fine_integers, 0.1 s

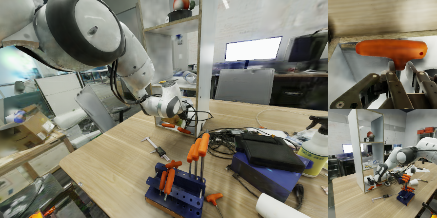R 799 3 39, 38 -4 -92, 9 100 -1, 19. Camera 203 -278 479, 73 53 -42, 55 -83 -8
79906,317,3889,1196,27437,-386,1892

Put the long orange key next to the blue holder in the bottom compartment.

79672,1002,1332,1353,27512,-161,0
